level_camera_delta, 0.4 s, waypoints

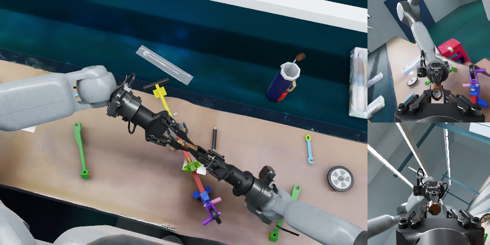R 20 835 182, -81 -38 45, -5 81 59, 34. L 14 832 187, 81 38 -44, -58 46 -67, 22. Camera 1060, 0 96 29, 100 0 0

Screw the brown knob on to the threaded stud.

R497497501501500501477 L500500500500500500489
